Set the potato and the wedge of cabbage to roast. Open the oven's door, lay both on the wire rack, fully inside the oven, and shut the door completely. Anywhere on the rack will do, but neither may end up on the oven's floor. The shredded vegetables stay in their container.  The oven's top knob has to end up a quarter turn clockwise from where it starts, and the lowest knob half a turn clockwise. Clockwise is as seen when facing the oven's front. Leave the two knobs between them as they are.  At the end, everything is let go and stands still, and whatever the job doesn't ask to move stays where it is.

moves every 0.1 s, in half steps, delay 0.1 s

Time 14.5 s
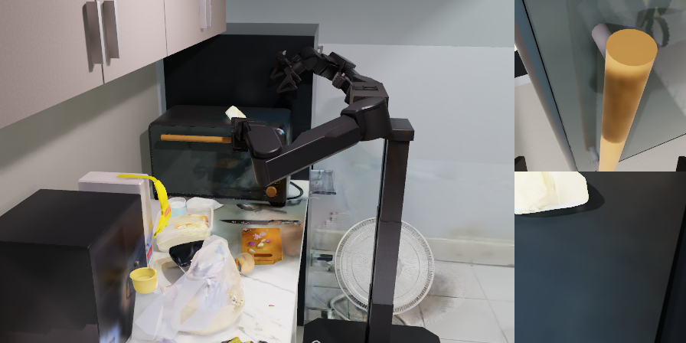C520 R513595770423563510479460589099e596583825 L472632712462532587496593463075e501609594

L497524523
L496522515
L496518515
L497520521
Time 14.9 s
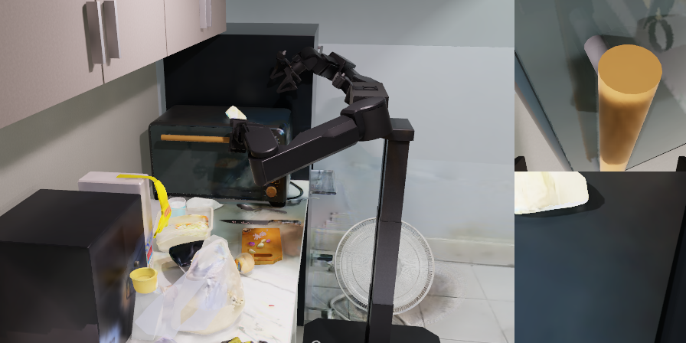C520 R513595770423563510479460589099e596583825 L471634716462532587494593463075e499611598

L499520520
L499520516
L498518514
L498518514
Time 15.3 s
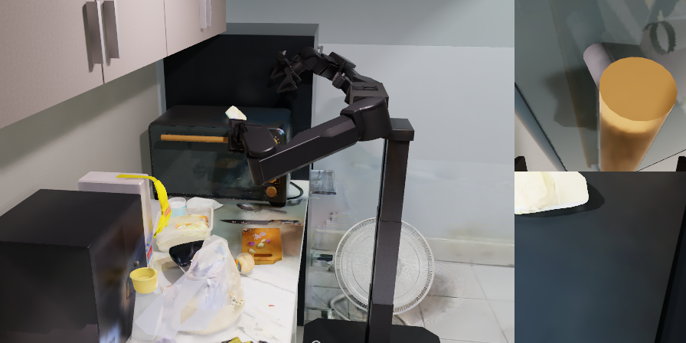C520 R513595770423563510479460589099e596583825 L470635719462532587494593463075e498611601

L500516512
L503516506
L505514503
L505514503
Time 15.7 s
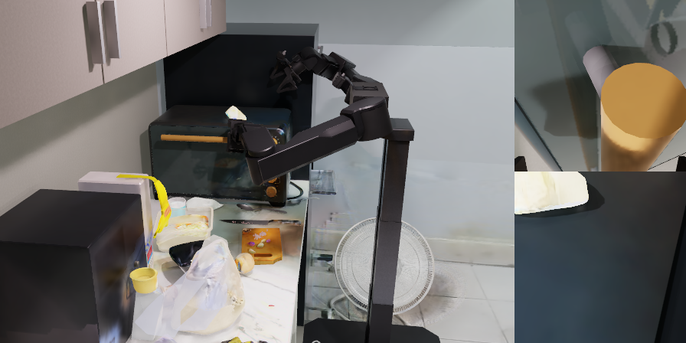C520 R513595770423563510479460589099e596583825 L469635720462532587494593463075e497612602

L505514503
L505514503
L504512501
L502504502
hold
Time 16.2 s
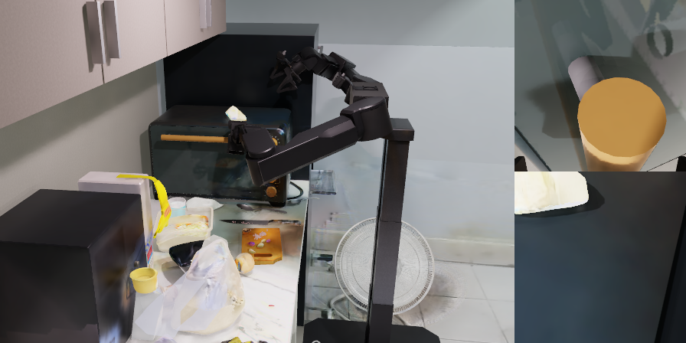C520 R513595770423563510479460589099e596583825 L469637720463533587494593463075e497613602

hold
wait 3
L504504499500502500460
L508508501500502500460
L506508499500500500460
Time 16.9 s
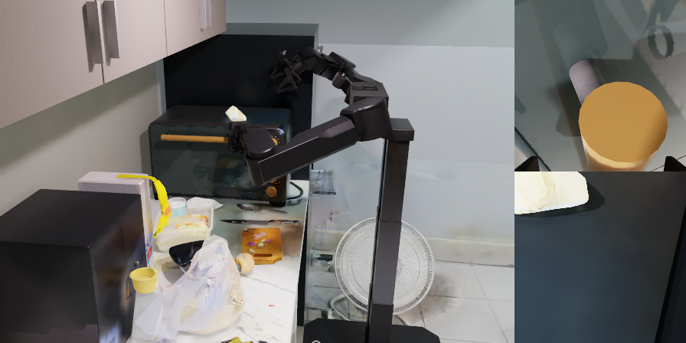C520 R513595770423563510479460589099e596583825 L470637720463532587494593463052e497613603

L504504499500500500460
L501504480502500500474
L498506460504500501479
L496516436506498501479
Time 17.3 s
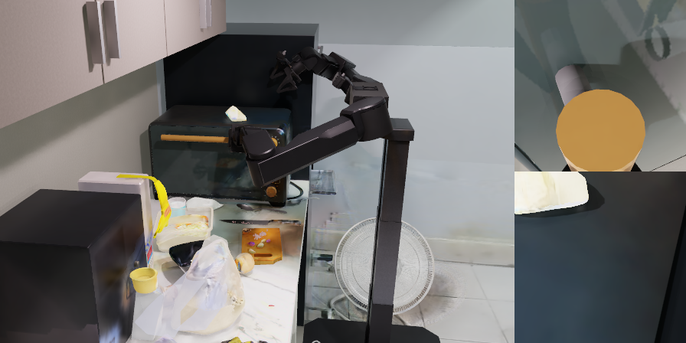C520 R513595770423563510479460589099e596583825 L470638720463532588494593464021e498614601

L491524418504496501479
L490528412502496502490
L491536414500494500490
L491544418500494500490
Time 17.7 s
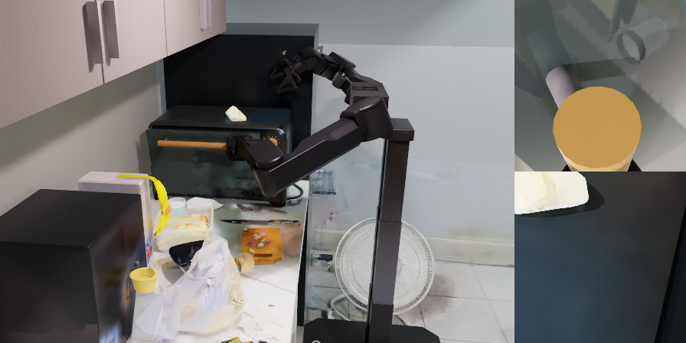C520 R513595770423563510479460589099e596583825 L468641708463526589494595470022e503617591

L491550416500494500490
L494542434498494498490
L492550438497494496490
L495556440
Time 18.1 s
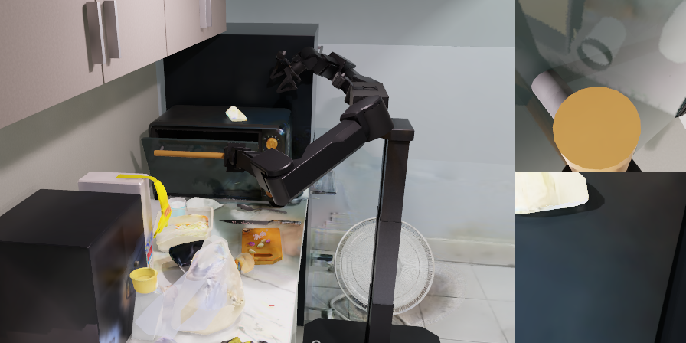C520 R513595770423563510479460589099e596583825 L466647697461523589494596473022e510619582

L493570428500496498490
L495560440497494496490
L495570444495494497490
L495576444497496496490
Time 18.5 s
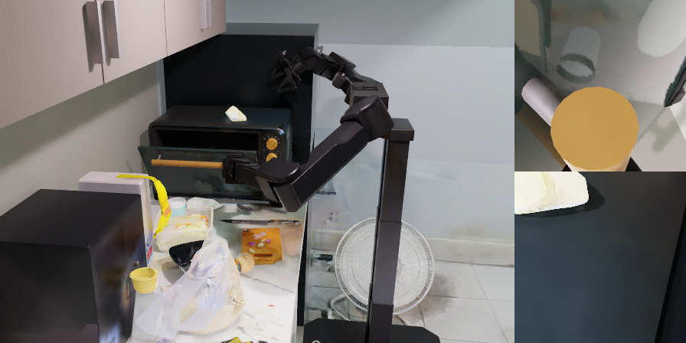C520 R513595770423563510479460589099e596583825 L465653689459518590493597477022e515622578

L492592436497494494490
L494584446493494495490
L494592450491494493490
L495596452495494493490
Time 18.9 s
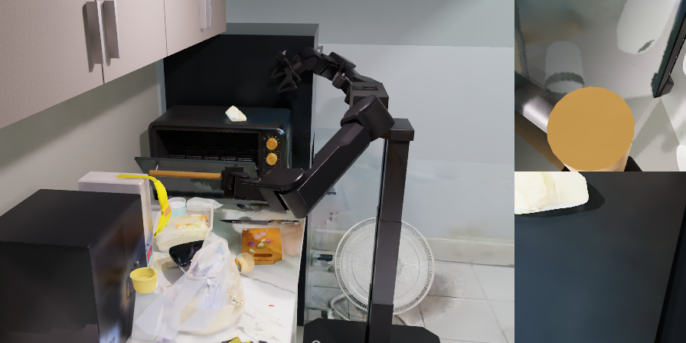C520 R513595770423563510479460589099e596583825 L464662681458514590492598481022e518626576

L494602450495492493490
L496584462493494493490
L498570476493496495490
L500550486
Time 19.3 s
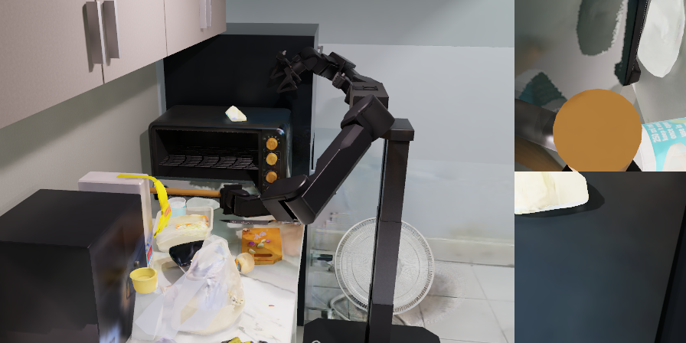C520 R513595770423563510479460589099e596583825 L462675674455516588496598480022e521630575

L500550488500500498490
L500548490
L501542492
L501534494498498498490
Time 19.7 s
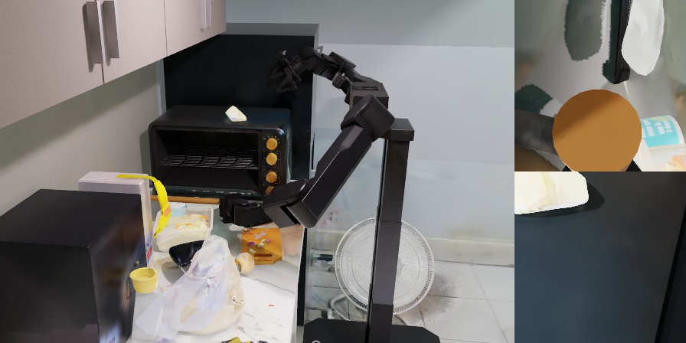C520 R513595770423563510479460589099e596583825 L462682671455515588496598481021e521634577

L502526498
L502526498
L502524498
L500524498
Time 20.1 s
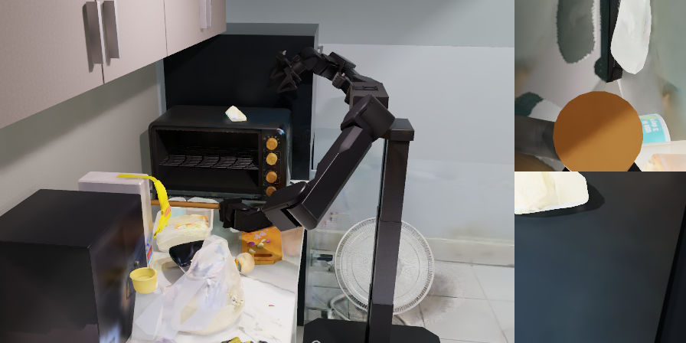C520 R513595770423563510479460589099e596583825 L462685670454514588496598482021e522636577

L500524498498500500490
L502518500e507514503
L502514500
L502506502
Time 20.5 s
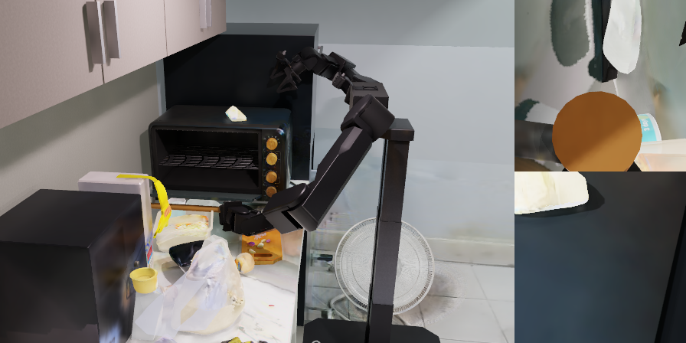C520 R513595770423563510479460589099e596583825 L462688670454515588496598481021e522637578

hold
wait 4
L504504497500500498514
L505506495500500498509
L517500477502500500508
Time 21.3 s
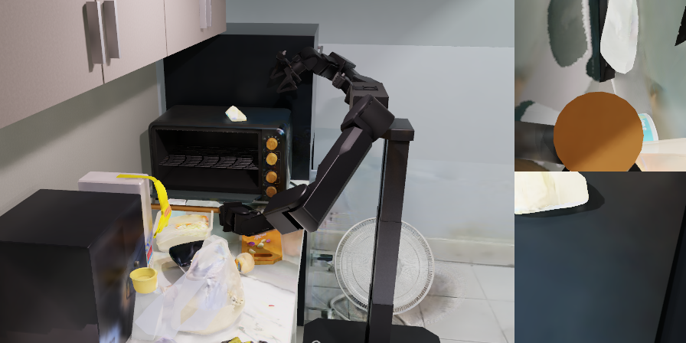C520 R513595770423563510479460589099e596583825 L462689670454516588496598481025e523638578

L522490462
L528482449491500495500
L531472440480498491500
L527444451479498483500
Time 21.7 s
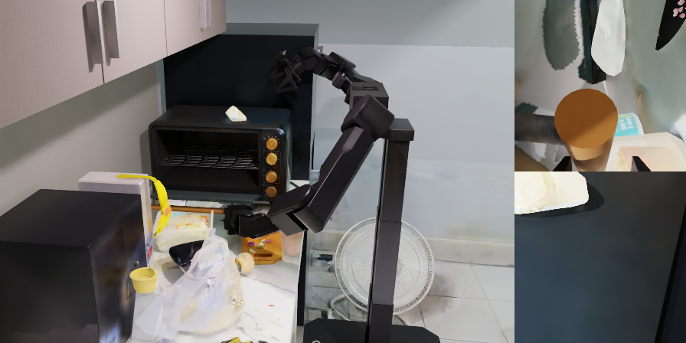C520 R513595770423563510479460589099e596583825 L467690664455521587500597476029e526635574

L521410477483498480500
L509364505495498479500
L508348515504494473500
L507364533512492474500
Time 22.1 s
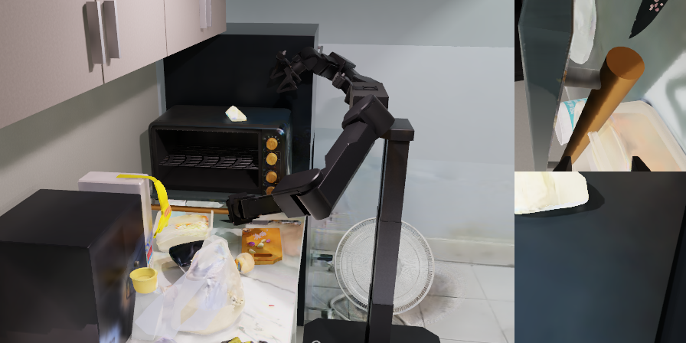C520 R513595770423563510479460589099e596583825 L470680657458543580523590463029e528620565

L508380551519492477500
L512400561520492473500
L512400565520492473500
L509394569521492477500
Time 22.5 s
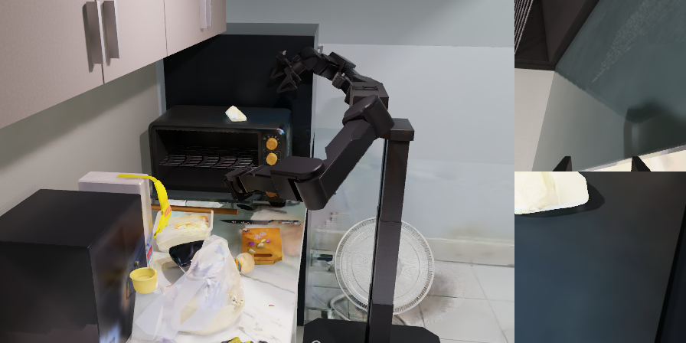C520 R513595770423563510479460589099e596583825 L470662664460546579548584475029e527613564

L510398565521492477500
L510402563520492475500
L510402563520492473500
L510404563520492475500
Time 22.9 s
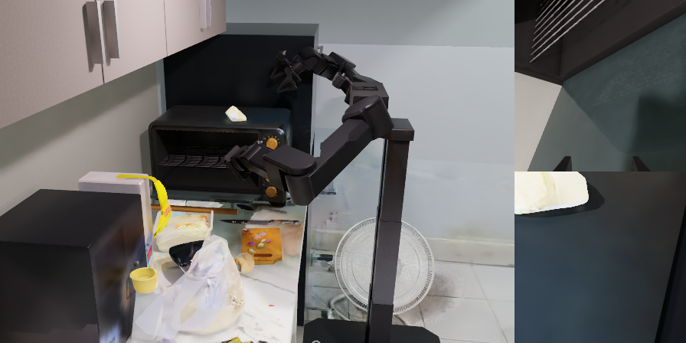C520 R513595770423563510479460589099e596583825 L471647676463545581568573491029e521612568

L512410565520490475500e468504531
L515416569520490473500e465510538
L520418574520492473500
L520424578518492473500
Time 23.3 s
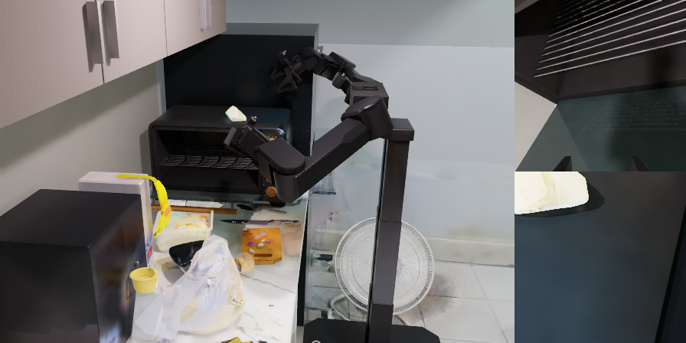C520 R513595770423563510479460589099e596583825 L472633688465543583584554507029e514613575

L521424580520492473500
L524436577518494475500
L526446573517494477500
L523456557514496484500
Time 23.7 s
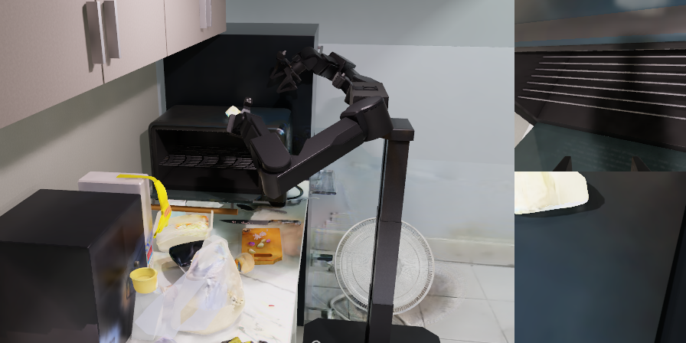C520 R513595770423563510479460589099e596583825 L473623703466541585592533521029e506616587

L525456559514498484500
L523458557513496480500
L523458559512496484500
L520468537509500491500e484512539
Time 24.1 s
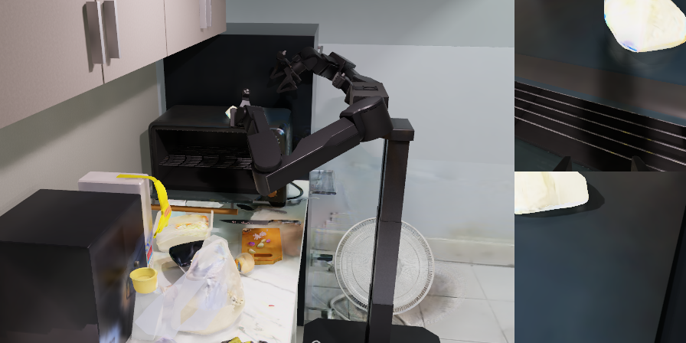C520 R513595770423563510479460589099e596583825 L476618714467538586594518528029e501619597

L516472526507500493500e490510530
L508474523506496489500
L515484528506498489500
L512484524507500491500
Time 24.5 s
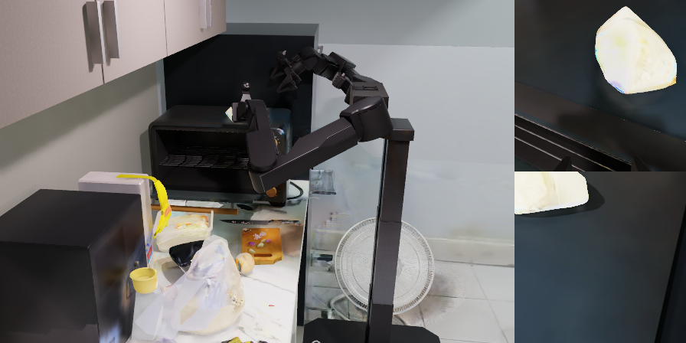C520 R513595770423563510479460589099e596583825 L477614721468537587595510531029e498621605

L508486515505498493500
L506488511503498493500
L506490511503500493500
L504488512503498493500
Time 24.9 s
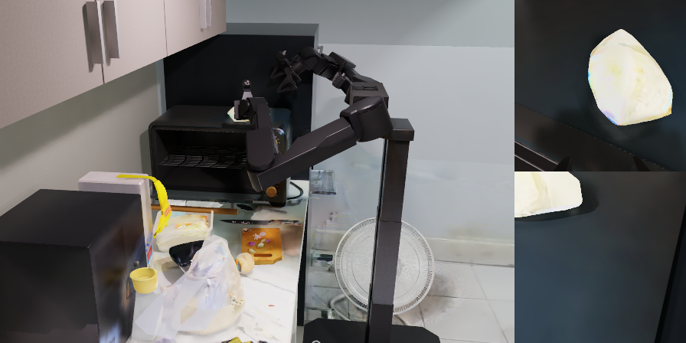C520 R513595770423563510479460589099e596583825 L479613725468536588595505532029e497622609

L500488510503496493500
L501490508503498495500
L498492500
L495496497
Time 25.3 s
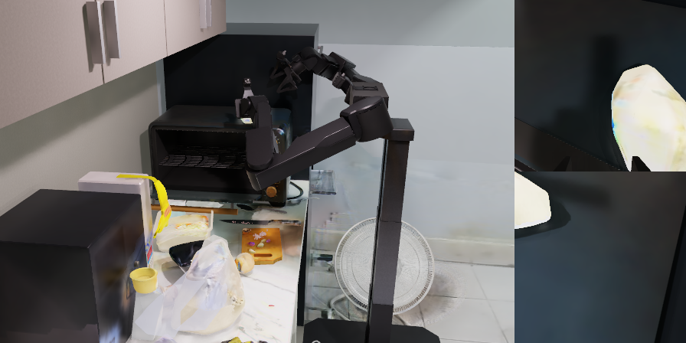C520 R513595770423563510479460589099e596583825 L480612727469535588595502533029e496622612

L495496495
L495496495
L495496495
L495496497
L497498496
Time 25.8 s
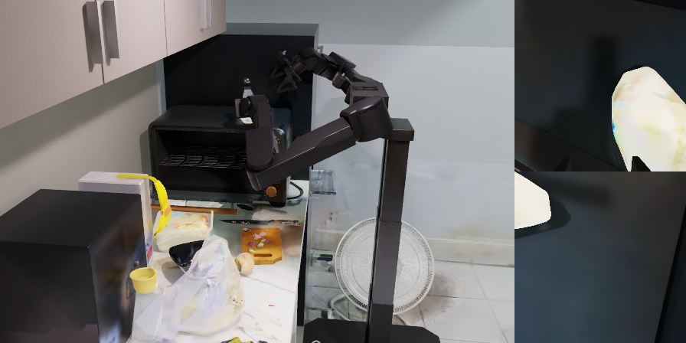C520 R513595770423563510479460589099e596583825 L480611727469535588594501533029e496622612

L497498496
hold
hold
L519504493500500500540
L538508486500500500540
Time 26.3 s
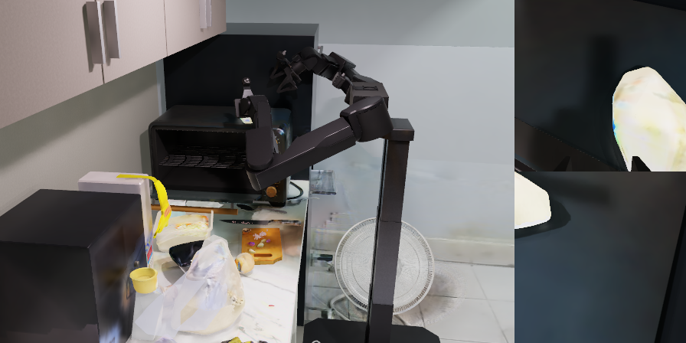C520 R513595770423563510479460589099e596583825 L479611727468535588594500534036e496623612

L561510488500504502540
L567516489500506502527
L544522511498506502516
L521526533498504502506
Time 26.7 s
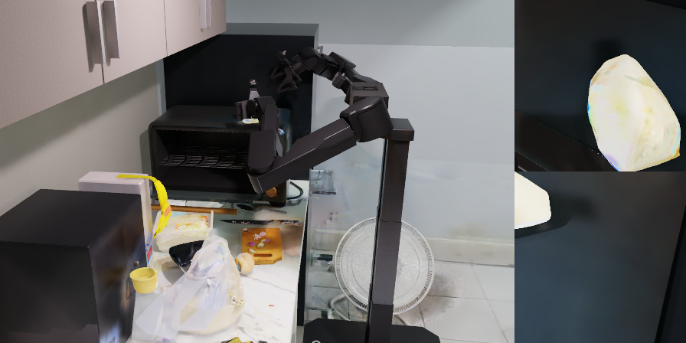C520 R513595770423563510479460589099e596583825 L486613725468535588594499534085e497625612

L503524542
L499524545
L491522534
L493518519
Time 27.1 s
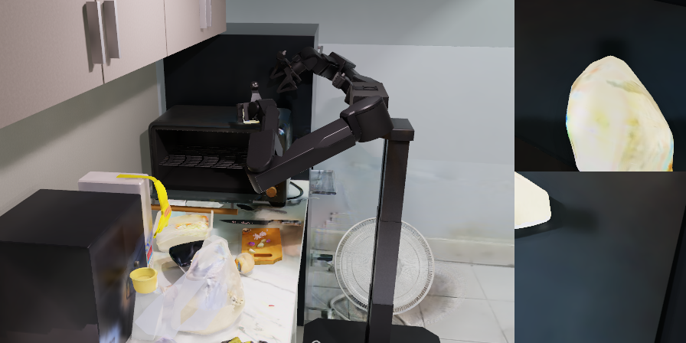C520 R513595770423563510479460589099e596583825 L487616731469535588594500533088e496626617

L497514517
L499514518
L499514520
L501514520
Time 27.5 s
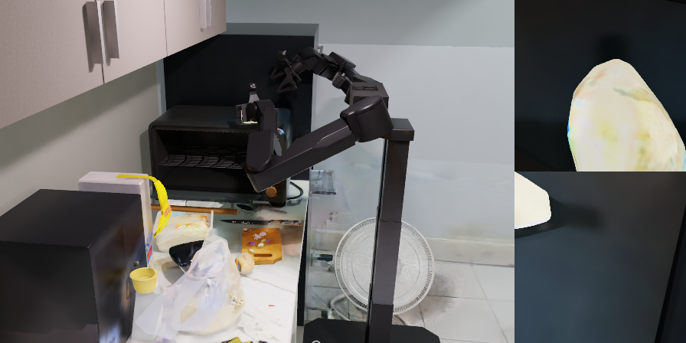C520 R513595770423563510479460589099e596583825 L485617734469535588594500534088e496626619

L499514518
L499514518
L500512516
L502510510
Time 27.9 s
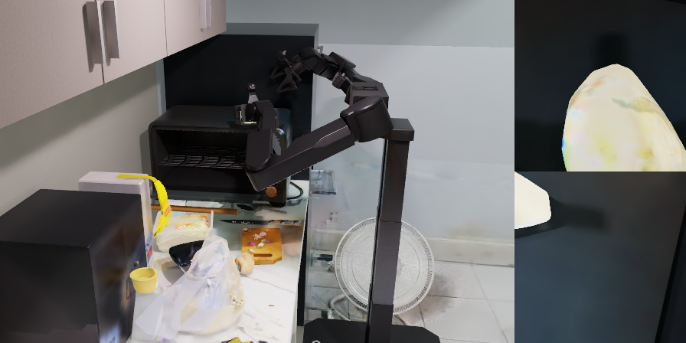C520 R513595770423563510479460589099e596583825 L485618737469535588594500534088e495626622

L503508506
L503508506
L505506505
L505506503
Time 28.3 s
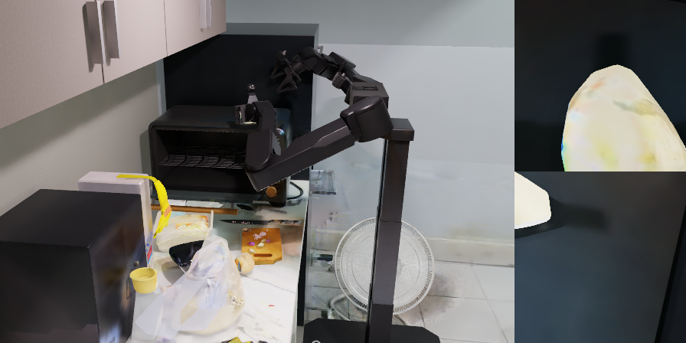C520 R513595770423563510479460589099e596583825 L484619738469535588594500534088e495626622

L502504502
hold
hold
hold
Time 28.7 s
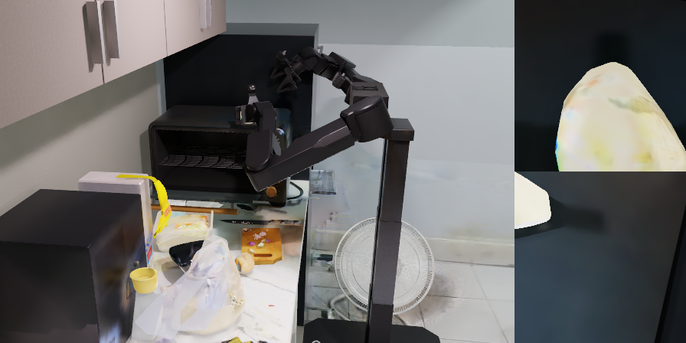C520 R513595770423563510479460589099e596583825 L485620738469536588594500533088e495627623

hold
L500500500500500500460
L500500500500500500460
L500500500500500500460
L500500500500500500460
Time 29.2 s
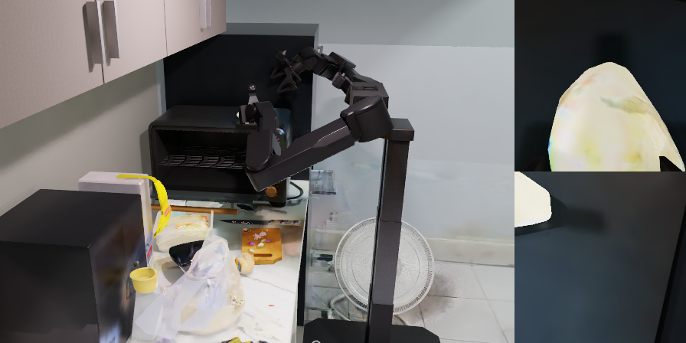C520 R513595770423563510479460589099e596583825 L485619738469535588594500533053e495627623

L500500500500500500460
L500500500500500500460
L500500500500500500460
L501478480
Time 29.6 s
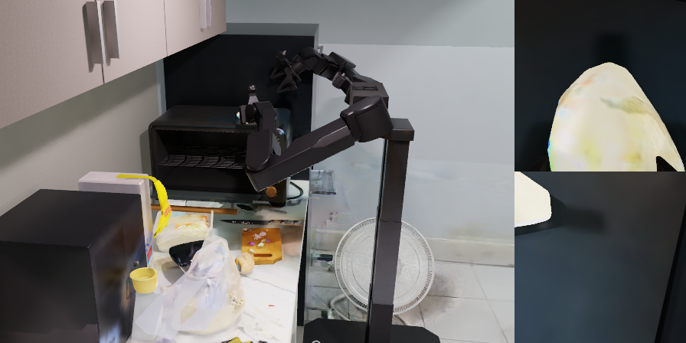C520 R513595770423563510479460589099e596583825 L485619738469535588594500533051e495627622

L504456461
L501456439505504503490
L492456422511506508490
L482470414509504505490
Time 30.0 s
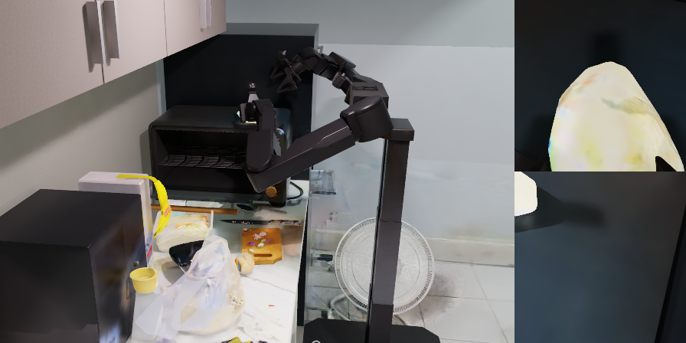C520 R513595770423563510479460589099e596583825 L485616732471535589595500531050e496626617

L491482445507502503490
L496484448507504503490
L499484439509510503490
L486484421509506505490
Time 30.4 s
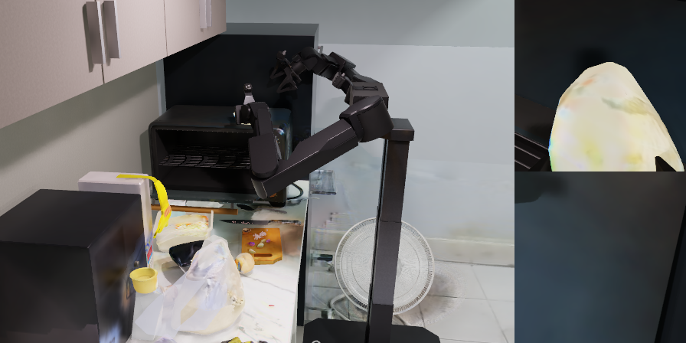C520 R513595770423563510479460589099e596583825 L483615721475532591596500527050e500626604

L477490433507498503490
L479496445506502501490e531508451
L483498444509508503490
L462506427510502500490
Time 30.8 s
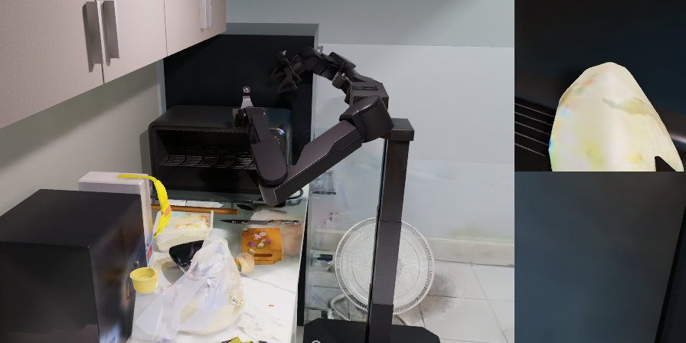C520 R513595770423563510479460589099e596583825 L481615709479527594598501521050e506626592

L458506436504496499490
L456522464504498499490
L463536485509506503490
L453558487508504499490
